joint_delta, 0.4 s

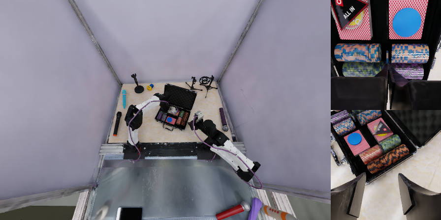R joints 40 16 22 -27 6 1, 181 -178 157, 77 52 -37, 56 -83 0, 55. L joints -39 114 93 -60 15 75, 310 40 84, -6 -30 -95, -91 42 -7, 2. Camera -167 5 978, 49 3 -87, -1 -100 -4

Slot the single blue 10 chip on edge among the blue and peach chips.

R500500500500500500501 L500513472547501497498
